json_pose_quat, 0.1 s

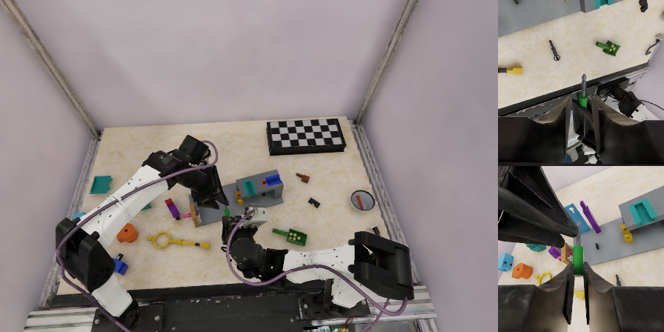R 229 -1 183, 95 26 -16, 16 -87 -47, 13. L 273 18 208, 14 -49 -86, 10 -86 50, 30. Camera -131 -43 983, 56 -3 -83, -6 -100 0
{"right": {"position": [0.229, -0.001, 0.183], "rotation": [0.242, -0.756, 0.087, -0.602], "gripper": 0.013}, "left": {"position": [0.273, 0.018, 0.208], "rotation": [0.255, 0.963, 0.064, 0.054], "gripper": 0.030}}

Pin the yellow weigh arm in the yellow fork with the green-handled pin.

{"right": {"position": [0.229, -0.002, 0.182], "rotation": [0.243, -0.756, 0.088, -0.601], "gripper": 0.000}, "left": {"position": [0.266, 0.025, 0.222], "rotation": [0.262, 0.962, 0.054, 0.059]}}
